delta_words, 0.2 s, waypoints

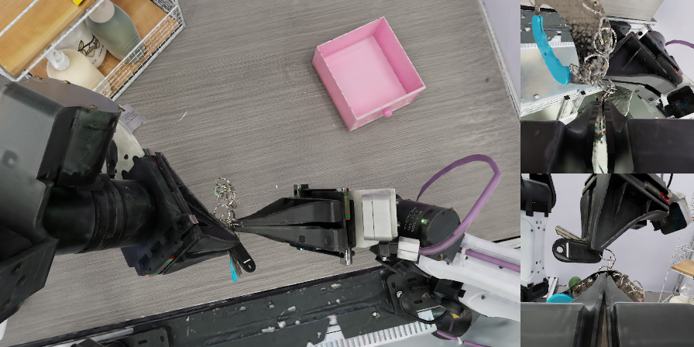R -18 436 21, -86 -49 -12, -4 -16 99, 2. L -43 404 8, 56 82 11, 65 -52 55, 4. Camera 764, 0 98 18, 100 0 0

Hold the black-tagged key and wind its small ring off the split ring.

R down 1 away 2 tipaway 0 close 2 L right 1 tipaway 0 close 4
